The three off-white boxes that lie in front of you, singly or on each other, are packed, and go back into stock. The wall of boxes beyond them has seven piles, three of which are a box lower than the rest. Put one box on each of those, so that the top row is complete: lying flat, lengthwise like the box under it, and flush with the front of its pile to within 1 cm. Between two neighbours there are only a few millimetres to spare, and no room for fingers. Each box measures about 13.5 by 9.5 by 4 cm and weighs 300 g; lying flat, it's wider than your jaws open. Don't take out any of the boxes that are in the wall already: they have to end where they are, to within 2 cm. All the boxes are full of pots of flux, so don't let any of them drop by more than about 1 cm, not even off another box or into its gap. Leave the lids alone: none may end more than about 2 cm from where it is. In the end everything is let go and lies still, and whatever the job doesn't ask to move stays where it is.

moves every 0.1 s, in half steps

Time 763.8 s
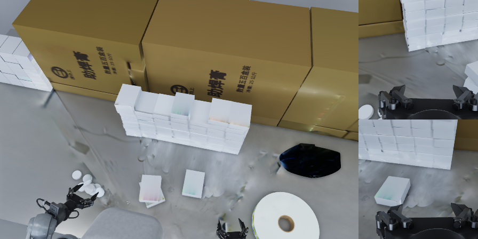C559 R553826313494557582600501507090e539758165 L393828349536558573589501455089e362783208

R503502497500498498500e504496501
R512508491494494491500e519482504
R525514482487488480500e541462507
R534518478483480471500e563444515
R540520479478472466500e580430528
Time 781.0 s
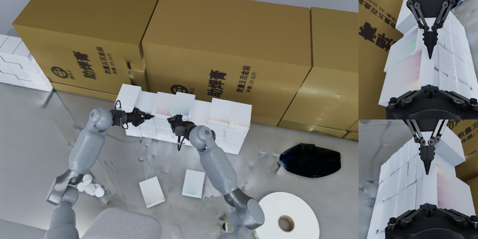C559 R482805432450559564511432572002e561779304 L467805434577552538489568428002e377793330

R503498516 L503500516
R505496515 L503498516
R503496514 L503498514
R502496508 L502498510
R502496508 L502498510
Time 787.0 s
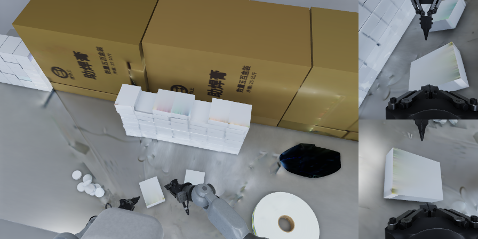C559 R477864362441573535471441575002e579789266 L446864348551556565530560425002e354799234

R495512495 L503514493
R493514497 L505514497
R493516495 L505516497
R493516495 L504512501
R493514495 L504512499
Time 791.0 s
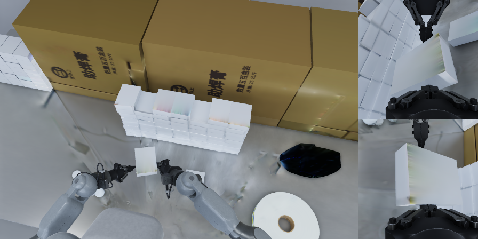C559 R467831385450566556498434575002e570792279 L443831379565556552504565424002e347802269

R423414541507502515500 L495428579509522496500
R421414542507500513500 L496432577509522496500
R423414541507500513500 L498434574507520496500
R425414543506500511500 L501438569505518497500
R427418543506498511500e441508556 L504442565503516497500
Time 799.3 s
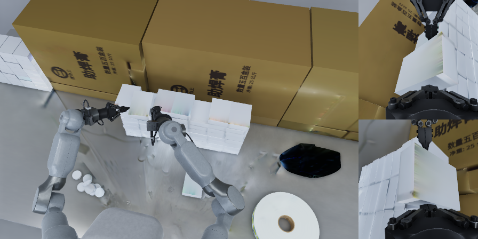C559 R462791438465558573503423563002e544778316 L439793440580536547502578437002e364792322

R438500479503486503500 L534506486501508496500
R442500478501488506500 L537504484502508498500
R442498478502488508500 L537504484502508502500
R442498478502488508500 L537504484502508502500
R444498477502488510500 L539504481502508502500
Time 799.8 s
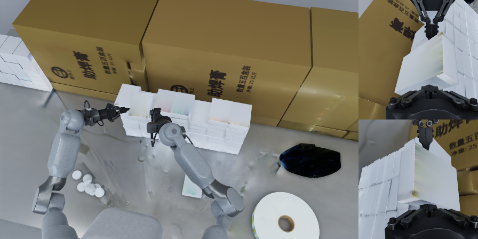C559 R461795438464557574504422562002e544780314 L438796441579538548500578437001e364793322

R444496477503486512500 L541502481503508503500
R445496475503486512500e501508494 L543502480503508503500
R448490477502488508500e500500500 L544498478504510501500
R448486477503488503500 L544492478503510497500
R446480479503488503500 L542486478503510497500
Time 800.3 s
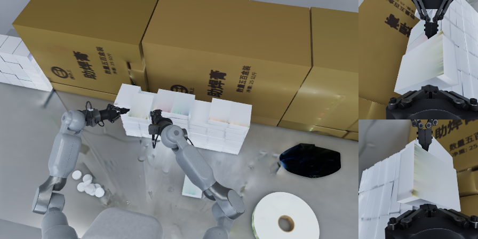C559 R461797438461555574506422562002e544782313 L438798441578541548498578437001e364792322

R446480479503488503500 L542486478503510497500
R446480477503488503500 L542486478503510495500
R446480477503488503500 L542486478503510495500
R446480479503488503500 L542486478503510495500
R446480479503488503500 L543486480503510495500
R446492479495488507500 L543498480498510498500
R449504481490490510500 L545510480490510502500
R447506483490490510500 L544514484488510501500
R448500485494490510500 L545510488491510498500
R447496483494490510500 L545510488493508497500
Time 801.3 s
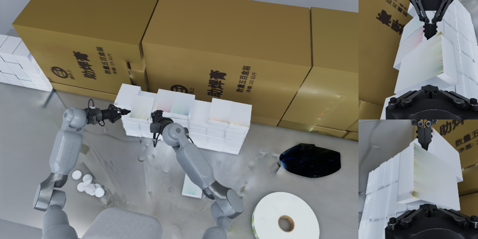C559 R462802438460560570510427568002e543782313 L438802440577547543494573432001e365791325

R446492485497488507500 L543506491497508497500
R444488488501488506500e492488510 L543504493499508496500
R444486488501488506500e496486511 L541500493499508496500
R448484489501488504500 L545500492501508496500
R449486491503488503500 L547502492501508496500
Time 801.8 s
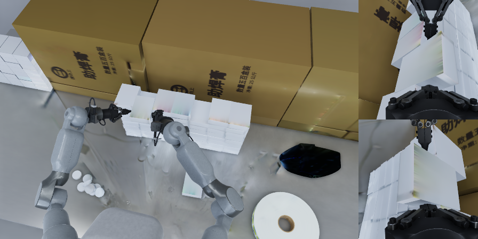C559 R462804440459560569511428569002e543780314 L438804442576548543494572431001e367790326

R448486487503488505500 L545500490501508496500
R445486481501488506500 L544498486501510496500
R444484479501488506500 L544496484501508496500
R444484479501488506500 L544496484501508496500
R444484479501488504500 L543496482501508496500
R444484479501488504500 L543496482501508496500
R444486479501488504500 L543496482501508496500
R444486479501488506500 L543496482501508496500
R444484479501488506500 L543494482501508496500
R457488483501488504500 L532496487499508496500
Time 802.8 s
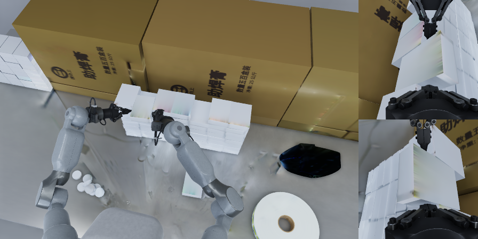C559 R462804441459560569510428569002e543780314 L439805443576548543494572431001e367790327

R471492488501488504500 L523498491499508496500
R484496493501490506500 L513500495501508496500
R498500498499492504500 L504502499501506496500
R502500483 L494502489
R508500470 L483502479
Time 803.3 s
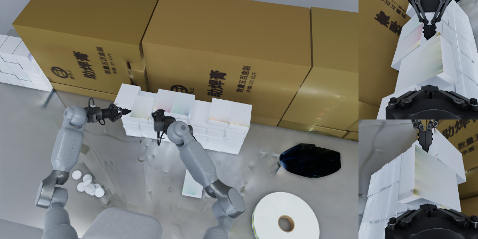C559 R462804439454559567508428569002e546781313 L438805442579546540493572431002e367790326

R503498446e541508473 L476502458
R501502432e544512466 L479498443
R499502447 L490498453
R488504455 L505496456
R478504454 L514494450
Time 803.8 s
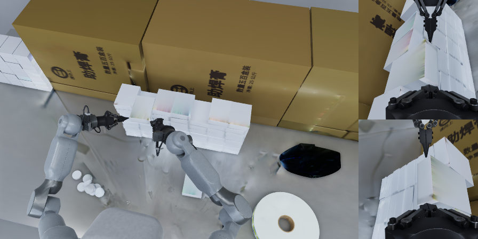C559 R460804426454559566508428569002e551783308 L435806431579546540493572431002e360793318

R467502479 L528496469
R468500511 L540496495
R485498536 L536494523
R498494546 L523494540
R510496547 L508500547
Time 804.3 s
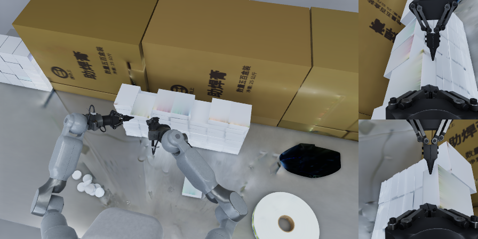C559 R456805430454559566507428569002e547783311 L441805434579546540492573432002e363793320

R511494541 L507504540
R509492533 L505504532
R505492521 L502502518
R504494518 L501504514
R504494518 L503504516
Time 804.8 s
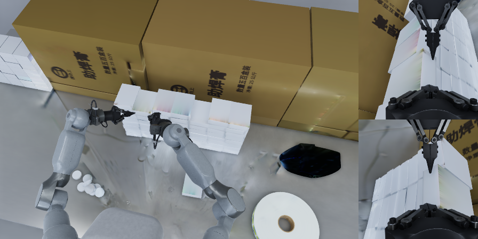C559 R457805436454559566507428569002e545781314 L442805439579546540493573432002e367791325

R506494517 L505502515
R505494515 L503502514
R503494512 L502502510
R503494512 L502504510
R503494512e506482507 L503502512
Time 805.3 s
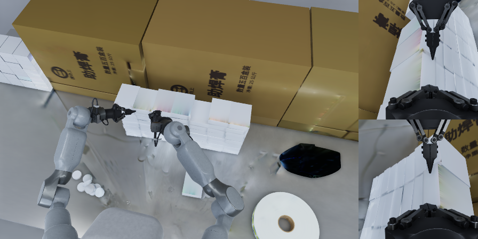C559 R458805439453559566508428569002e544779315 L443805442579546540492572432002e369790328

R503494514e508482507 L503502512
R508496508 L501502506
R507496505
R505496503
R505496503
R504496501
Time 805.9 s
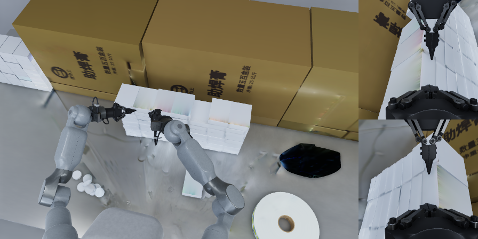C559 R458805440453559566508428569002e544777316 L443805443579546540493572431002e370790328

R502498502
hold
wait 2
R500500482 L490502484
R502502461 L483504467
R505512439 L480506447
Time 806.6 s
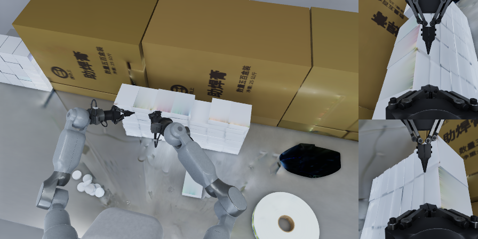C559 R458804436454558567508428569002e547779313 L441807439579546540493572431002e367792325

R513522430 L486506437
R516524435 L491508441500502502500
R530530442498500502500 L511514446
R542534448 L530518450500502502500
R552542448496500501500 L537528447
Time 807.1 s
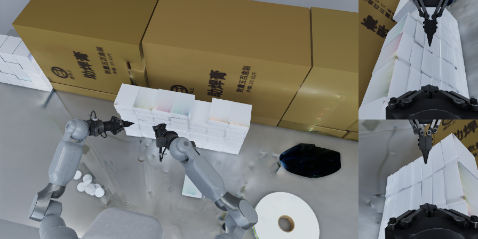C559 R465810422453558566509428569002e557785302 L442812427578548540492571430002e361797315

R533528464 L527514463500502502500
R536528468496500501500 L531516465498502502500
R540532460497500503500 L539520463
R554542455 L549530452498502502500
R536532470 L533518464
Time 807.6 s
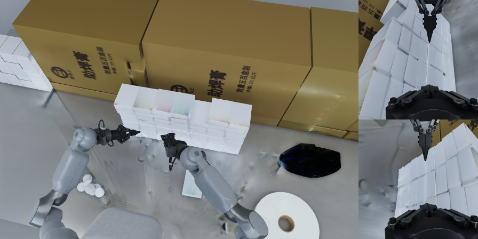C559 R475817413453559565510430571002e566787292 L449819418577550539491569428002e361801309

R536530468497500503500 L535514466498504500500
R540530460 L539522463
R556542455494502501500 L547530453498502502500
R538532467 L533518464
R536528468498500500500 L534514466
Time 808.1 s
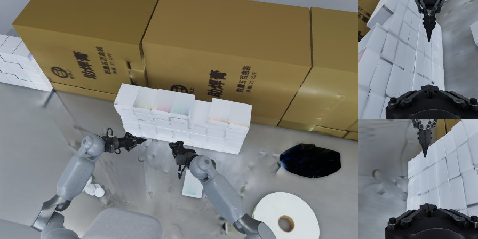C559 R484823405451560564511432572002e573788281 L457825411577552538490568427002e362804305

R540530460498498502500 L539520463498500502500
R555544453495500503500 L549530450
R540532469 L535514464
R538530467 L531516465498502500500
R538530459498500502500 L537520463
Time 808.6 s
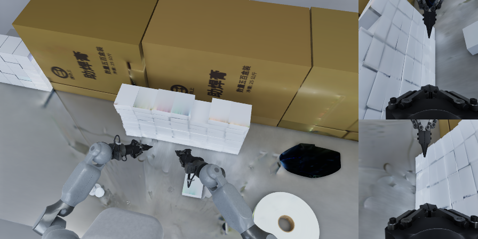C559 R493830397450559563512433573002e579787270 L465832403575554537489566426002e364807301

R553542452494500501500 L549528452498502500500
R538532467 L533518464
R538528469 L534514466498502500500
R540532460498500502500 L537520463
R555544451495500503500 L549528450498504502500
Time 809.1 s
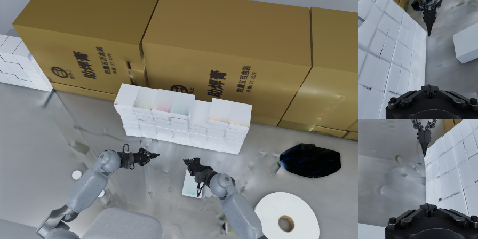C559 R503837388448560561513435575002e584783260 L473840394575556536488564424002e367811297

R540532467 L533518464
R540530469 L532512468
R540532460497500503500 L537520463498500500500
R553544452494502501500 L548528449
R540532469 L534514466
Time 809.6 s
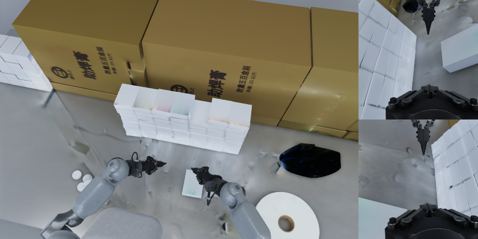C559 R514844379448561560514437576002e588778250 L482847385574558534487563423002e371814294

R537530465496500501500 L530516467498502500500
R542532460 L537520463498500502500
R559544452494502501500 L549526450
R539532465 L533514464
R538532467 L530516467498502500500
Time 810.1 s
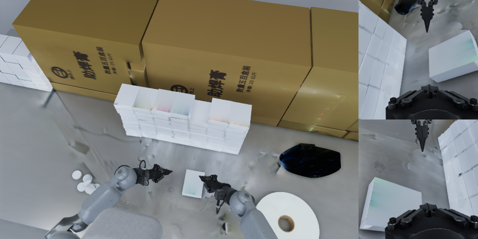C559 R523850371447561559515438577002e591773244 L489853378573560534486561422002e374816290

R539534461498498500500 L537522465498500502500
R551546454494500501500 L547530453
R536534468 L528520469496502501500
R520534477 L518526480
R507534484 L518532488e519510486
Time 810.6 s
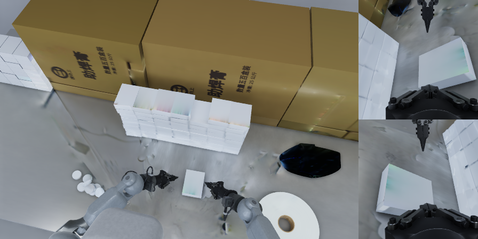C559 R531857365446561558516440578002e592770240 L497859371572561532485560422002e378818288

R506540482 L521532483
R501532485 L515528484
R499526488 L510522490
R498516490 L507516492
R494516493 L505514495
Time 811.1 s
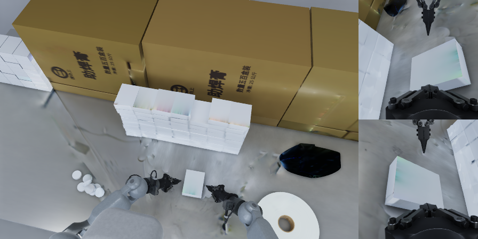C559 R533863363446561558516440578002e591772240 L500864369572561532485560421002e382820286

R491516496 L503514497
R489518496 L505514495
R489516498 L503514495
R491516498 L503514497
R491516498 L503514497
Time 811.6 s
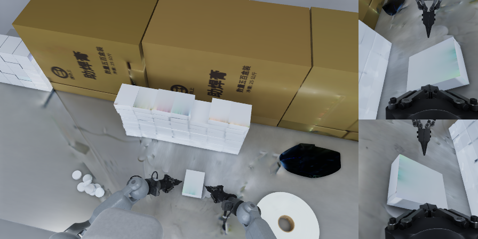C559 R531866363446561558516440578002e590774241 L501867368572561532485560421002e383820286

R493512497 L503510497
R493508495 L502506498
R495504495 Le493496508
R495504495 Le493496508
R495504497
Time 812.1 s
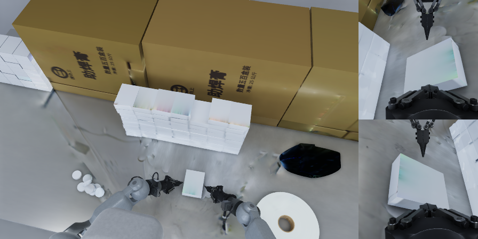C559 R531867363446561558516440578002e590775241 L502868367573561532484560421002e382820286

R495504497 L497500503
R495502497
R497502497
hold
hold
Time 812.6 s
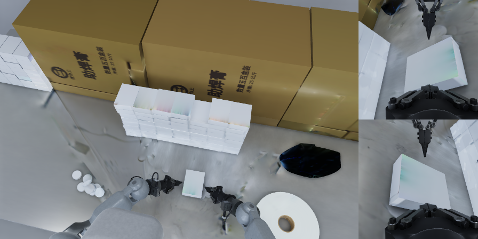C559 R531867363446561558516440579002e590775241 L502868368572561532484560421002e383820286

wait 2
R498516500498498500500 L503516497500498500500
R494532501 L507534494
R493544504 L512548491498498500500
R489544506500498502500 L516554488498496500500
R483528506 L520534487
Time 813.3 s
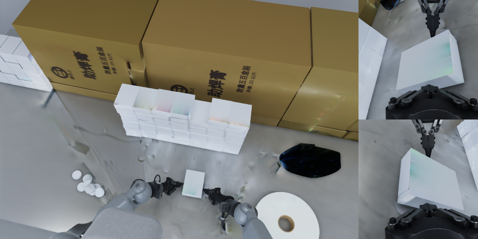C559 R529876362444562556515441580002e588780243 L504876368571561534487560421002e385821285

R477510507 L523514483
R471492506 L526494486e507500513
R460484503 L533486481e505498515
R447480499 L539480473
R434474498503494505500 L546476467499506496500
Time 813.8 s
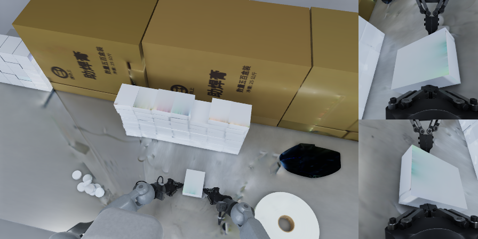C559 R529877363449565557515441580002e587780243 L505878368568564537487559421002e386821287

R436458498504492507500 L544456468499508494500
R440440497504492509500 L544440468498508492500
R443410500506492509500 L543410472502510489500
R444390506508492508500 L544388478504510489500e491492523
R445376522510492508500 L544374494507510486500e493490532
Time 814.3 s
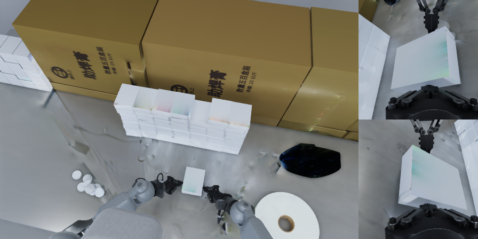C559 R528866364451566557514441580002e590775242 L504867369567565537487559420002e384820290

R448374532510492508500 L544372505507510486500
R448370542511492506500 L544370513507510484500
R448368550513492505500 L542368522509510484500
R448368550513492505500 L540368524509510484500
R448370550513492503500 L540368522509512486500
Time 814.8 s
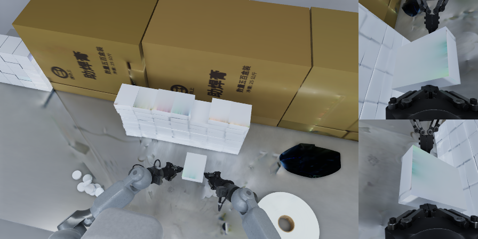C559 R528841375454564561513437576002e592769244 L505843380570559540489564424002e384816300

R448370550513492503500 L538370522509512486500
R448370550513492503500 L538370522509510486500
R447376548513492503500 L535376521507510486500
R447378548513492505500 L535378521508510488500
R447388548511492506500 L537386520508510488500
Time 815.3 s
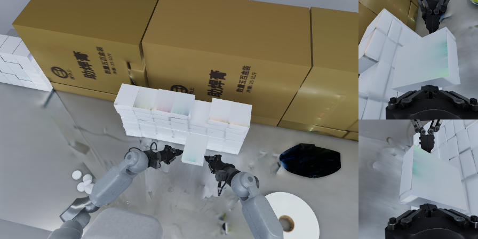C559 R528817388457562566511431572002e592769251 L505819394573553543491569428002e387811312

R449396548509490504500 L537396519506510489500
R449418538507490505500 L537422508502510491500
R450432532506490507500 L537438500503510493500
R452458513504490507500 L539464481501512494500
R451472502506490507500 L539478471499512494500
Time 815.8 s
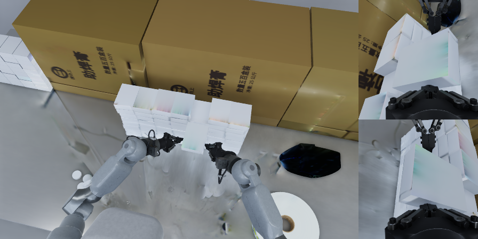C559 R528805396457561567511430571002e591770259 L505806402574550544493571430002e390807320

R452482494503490505500 L537488463499512494500
R452482494503490505500 L537488463499510494500
R452482494503490505500 L537486463499510494500
R449482493503490505500 L537486463499510494500
R449482493503490505500 L537486463499510494500
R451482492504490507500 L537486463499510494500
R452464496506490507500 L537468465501510496500
R453444500506488507500 L538448467501510496500
R457416509508488507500 L542420476503508495500
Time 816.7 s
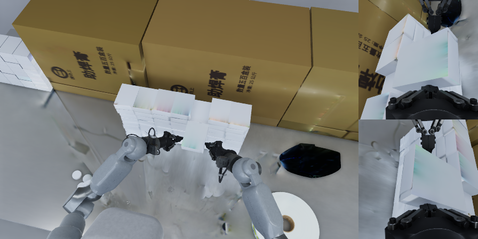C559 R528801396457561567510430571002e591769261 L505803403574551544493571429002e391805322

R460400521508488507500 L544402484505508495500
R463412535508488507500 L547412498507508494500
R463430545508488508500 L549432510507510494500
R461456554508488510500 L550462522502510500500
R461466564507490513500 L552474532501510504500
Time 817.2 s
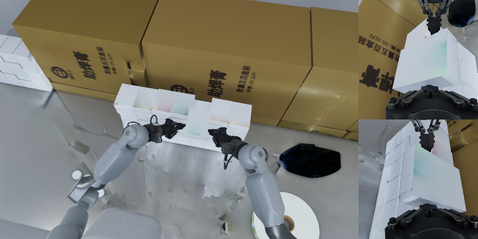C559 R531788408454557568511428568002e589769270 L508788413573550547493573432002e397797332

R456476542505490511500 L548484512500510502500
R456482540505490511500 L547492510501510504500e521466530
R456486544507490513500 L550496514501512506500e522460534
R453484539507490513500 L547494508501512506500
R450496525504488509500 L543510493500510502500
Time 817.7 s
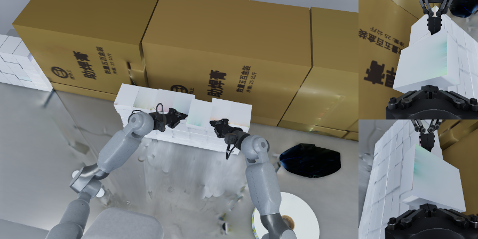C559 R533789419451553569516428567002e584771278 L510788425569554548489574433002e400789339

R450504515504488507500 L545520480500510500500
R448502507504490507500 L543520474500510498500e505496503
R451498501506490507500 L546516467500512498500e501494504
R450496497505490505500 L545514462498512498500
R448490495505490505500 L543506462498512498500
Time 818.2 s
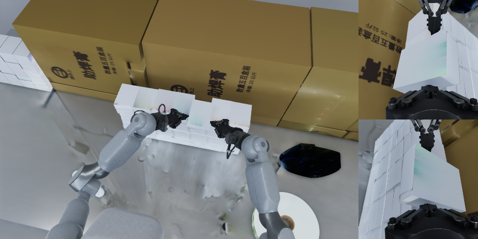C559 R534794421451553569517428567002e583772279 L511792427569554548488574434002e399788340

R448488495505488503500 L543504462499512494500
R448488495504488499500 L543506462498510490500
R446488496504488499500 L542508460498510490500e497506495
R444486496504490499500 L541504462498512490500e495504497
R441488494504490499500 L539504463498512490500
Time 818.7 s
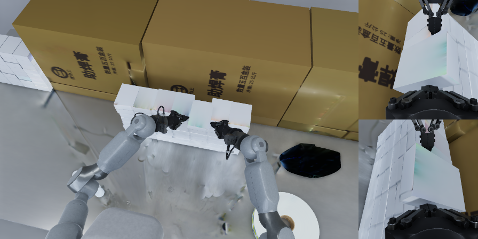C559 R535796421453556569514428568002e583772280 L512796426571552548491574433002e398789339

R439486495504488499500 L537502463498512490500
R439484495502488502500 L537500463498512492500
R440478497503488503500 L537492465501510494500
R442476496505488505500 L539490465501510494500
R442478496505488505500 L539490463499510496500
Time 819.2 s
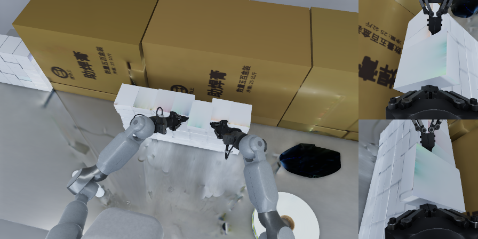C559 R535797421454557568512428568002e583772280 L511797427572550548493574433002e397791337

R442478496505490505500 L539488463499512496500
R442478496505490505500 L541488462499512496500
R444478496505488505500 L541488462501512496500
R444478496505488505500 L541488462501512496500
R444478496505488505500 L541486462501512496500
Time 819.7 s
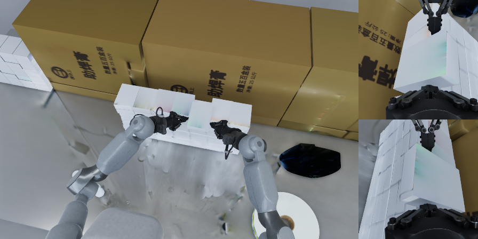C559 R535797421455557568512428568002e583772280 L511797427572551547493573432002e397791337

R442488496497490507500 L541498462493512495500
R442500498491490506500 L541510464487512495500
R443502502491490506500 L542512466487512495500
R446498504495490505500 L544506468490510494500
R446494504497490507500 L544500468492510493500
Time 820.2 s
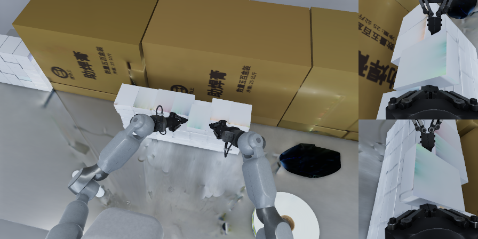C559 R534802421455563563511434574002e581771284 L511803427572554543493567426002e398790338

R446490506499490506500 L545498470495512495500e508490508
R446488508501490506500 L545494472497512495500e506488511
R444486506503490505500 L545492472499512496500
R444488506503490505500 L545494470501512496500
R444488508503490505500 L545494472501512494500
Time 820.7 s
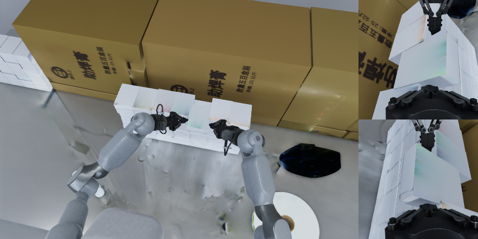C559 R534804423455564562512436576002e580771286 L511805428572555542493566425002e398788339

R446484506505490505500 L547490469501510494500
R447482501505490505500 L546488465499510494500
R447482499503490505500 L547486463499512496500e509494504
R446482497503490505500 L547486463499512496500e507494505
R444482498503488505500 L545488462499512496500
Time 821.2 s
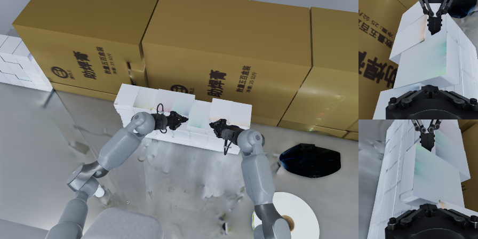C559 R535804424455564562512435575002e580771287 L511805429572555541493566425001e398787340

R444482498503488505500 L543488462501510494500
R444482498504490507500 L543488462501510494500
R442482498506490507500 L543486462499512494500
R442482498505490505500 L542486460499512496500
R444482496503488505500 L542486460499512496500
